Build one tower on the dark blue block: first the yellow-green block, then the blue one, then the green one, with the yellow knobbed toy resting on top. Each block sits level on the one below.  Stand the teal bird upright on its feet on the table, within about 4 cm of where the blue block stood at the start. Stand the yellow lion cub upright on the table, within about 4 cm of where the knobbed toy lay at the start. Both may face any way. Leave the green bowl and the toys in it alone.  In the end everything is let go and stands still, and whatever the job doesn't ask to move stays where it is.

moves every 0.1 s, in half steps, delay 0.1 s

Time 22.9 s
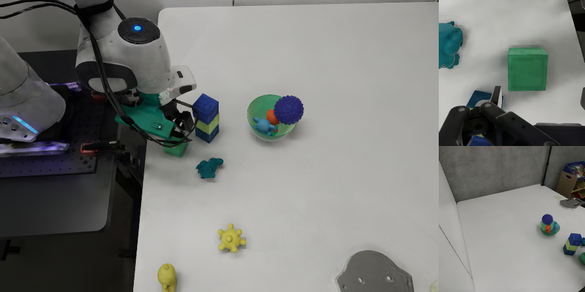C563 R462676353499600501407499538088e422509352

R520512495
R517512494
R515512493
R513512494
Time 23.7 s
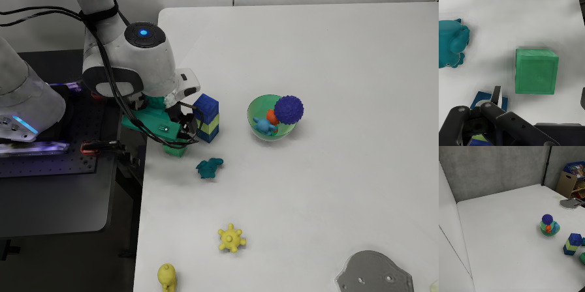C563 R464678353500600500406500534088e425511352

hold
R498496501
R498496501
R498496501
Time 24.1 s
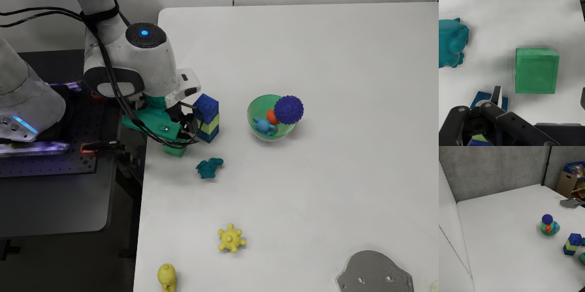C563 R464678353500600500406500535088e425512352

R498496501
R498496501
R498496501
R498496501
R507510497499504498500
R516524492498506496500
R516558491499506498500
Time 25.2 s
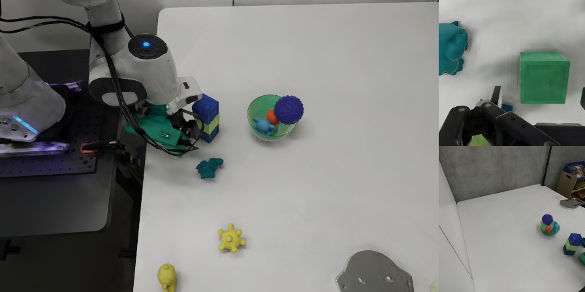C563 R465687352501600500407501537088e433519354

R499544503
R505524497
R507514497
R505510496500500500460
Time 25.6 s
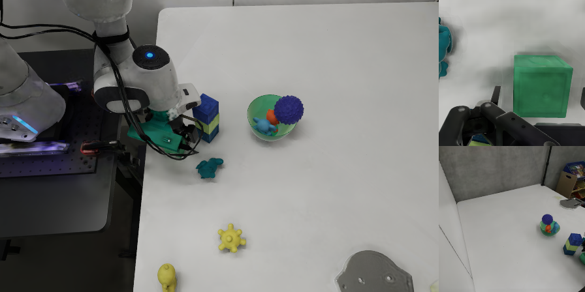C563 R464692353500600500407500536088e438524354

R503512497500500500460
R501512497501500502460
R499510498501500502460
R499506498500500500460
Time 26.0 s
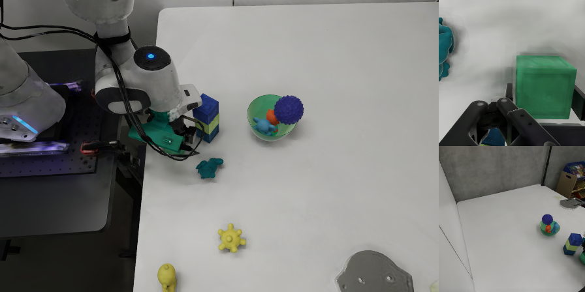C563 R464693353500600500407500536054e439524354

R500504500500500500460
R500502500500500500460
R500502500500500500460
R491492504501500502460
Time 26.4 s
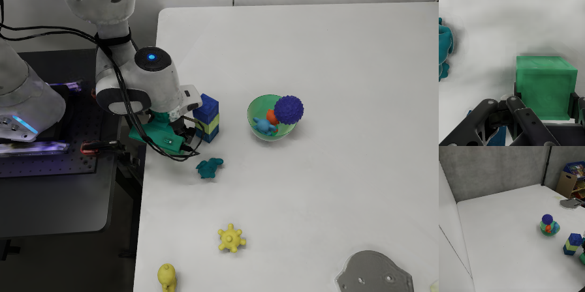C563 R464693353500600500407500536048e439524354

R482480508502498504490
R483450506502502504490
R484420503500506504490
R486372504502508504490
R487330506502508504490
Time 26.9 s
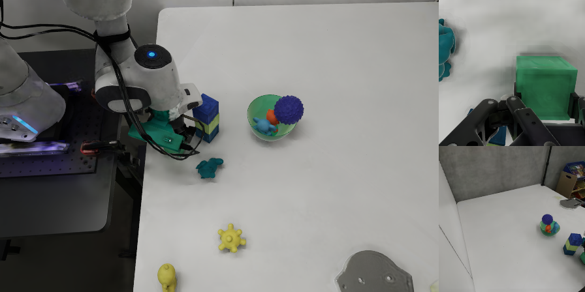C563 R465688353499600499407499537048e432519353

R498290505502512499490
R509266500499518498490
R514264507497522497490
R516272515497524497490
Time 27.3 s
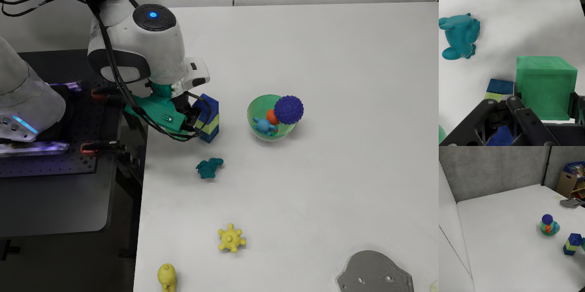C563 R472661355500600502411499547048e410503353

R518328529496516500490
R526380537497510503490
R558446548498510501490
R589492560502512499490
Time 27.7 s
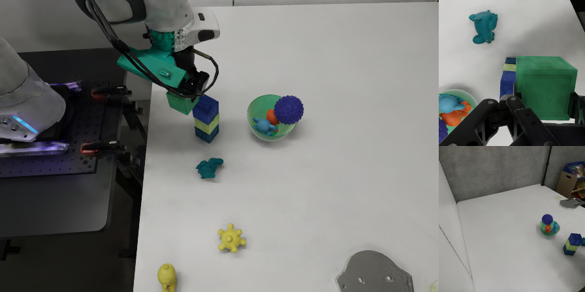C563 R478638359502600499415503553048e392496359

R589538549503512501490
R577570533502512504490
R547580516501508506490
R521578508501506506490
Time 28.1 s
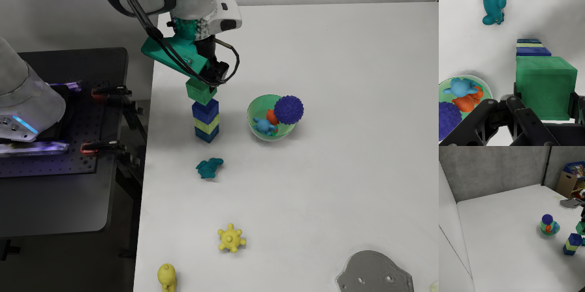C563 R489644365503600500418503557048e401499357

R506554504501502506490
R497532503
R499510503
hold
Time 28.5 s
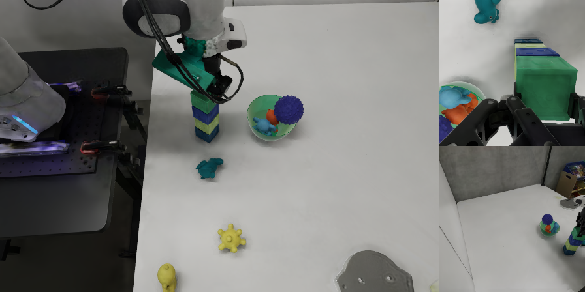C563 R489652366500600501419499558048e410502355

R500494500
R500494500
R500494500
R499494498
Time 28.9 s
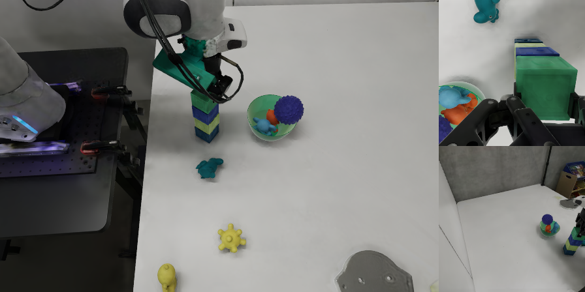C563 R489652366500600500419500558048e411502355

R498494496
R498494496
R498496496
R497496499
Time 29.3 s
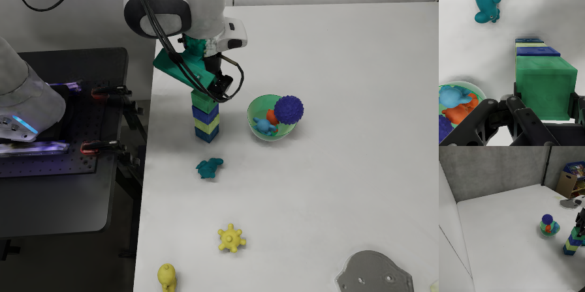C563 R490652366500600500419500558048e410502355

R496498500
R496498500
R496500500
R496500500
R494500501
R493500499501498502540
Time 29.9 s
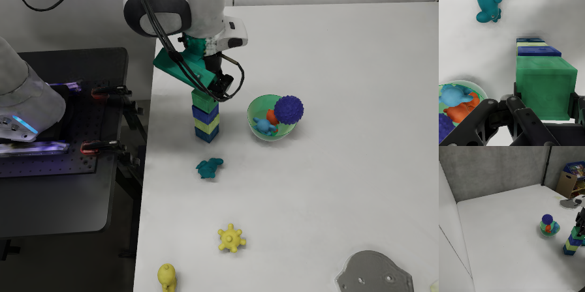C563 R490651366501600500419500558048e410502355

R493500499501498502540
R492498502501496502540
R490496502501496502531
R486488502502496504522
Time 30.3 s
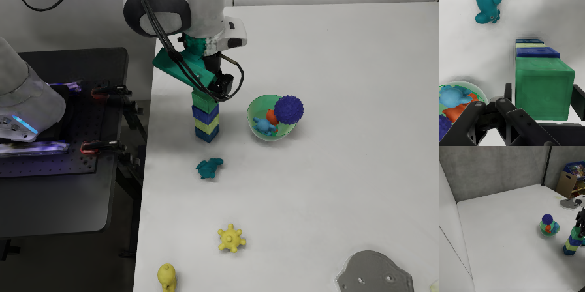C563 R489651366500600500419500558076e409502355

R484482503502496504512
R481462493
R482446484503498503500
R462466460503498507500
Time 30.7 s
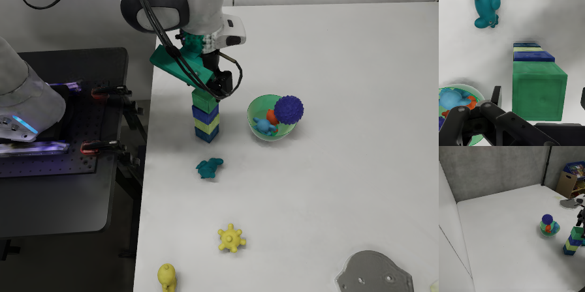C563 R487648365498600499419499558088e406500355

R441494439503496512500
R444532411504498514500
R454556391506500517500
R495582379506502522500
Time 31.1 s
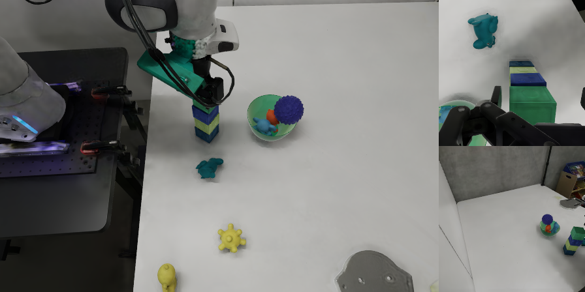C563 R479647353492600498419494559088e404500354

R531604376506504528500
R577628394505504531500
R610646414506506532500
R606656442506504528500
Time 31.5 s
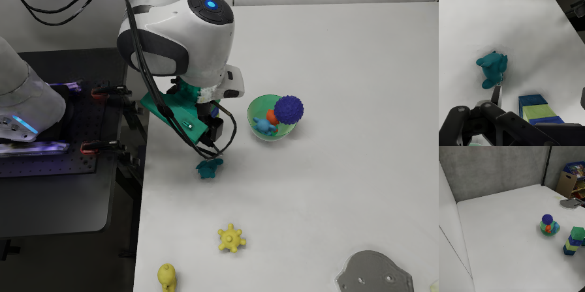C563 R482658336479598499423484562088e416507346

R588658462506502523500
R558632487508500516500
R538602502507498510500
R525564506505496506500
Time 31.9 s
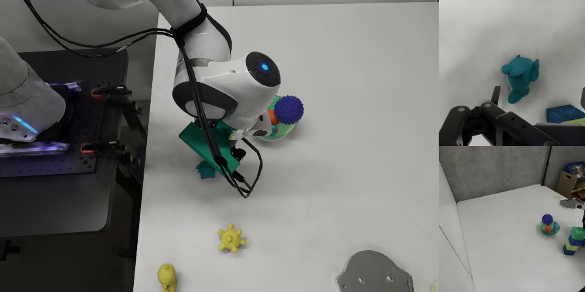C563 R491676332470595502427476563088e433521340

R520536504
R516520501
R512516501
R509518500
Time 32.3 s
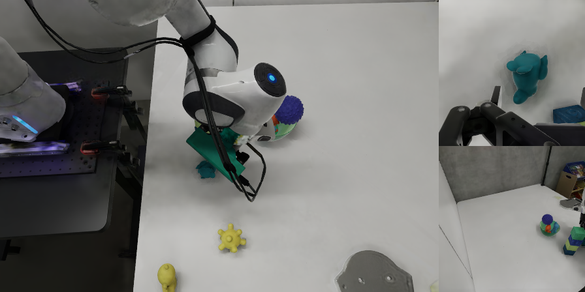C563 R493678332469595502426475563088e436525339

R507520501
R504520500
R504516500
R503512501
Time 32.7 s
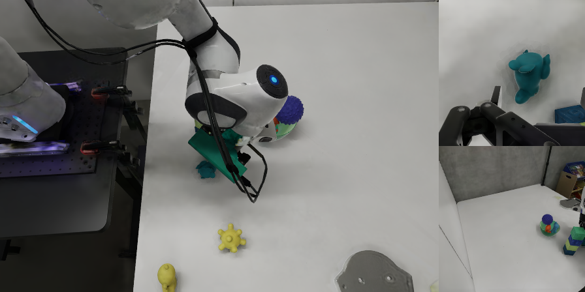C563 R493680332468595502426474562088e437526338

R503504501
hold
R500496500
R500494500
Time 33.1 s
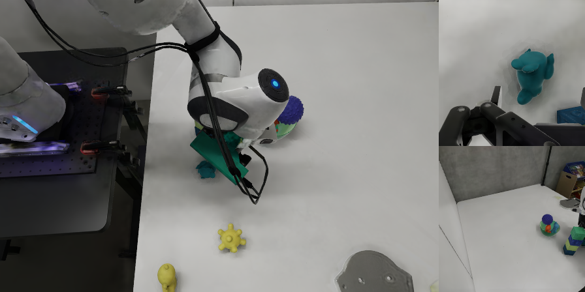C563 R494681332468595502426473561088e438528338

R498496501
R498496501
R496496502
R498496501
R498496501
R498496501
R493514499499502498500
R489532494
R480564496497500497500
R476594496
R475594503498498496500
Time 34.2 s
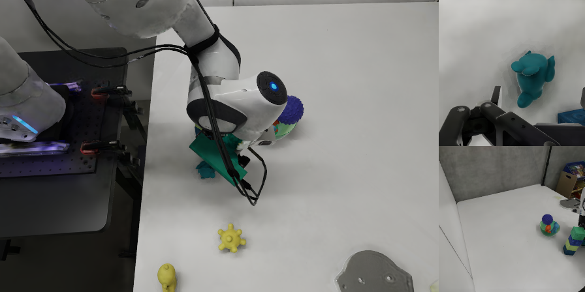C563 R492685332468595502425473561088e439530337

R476582509501500497500
R486554509
R495530504
R504514498
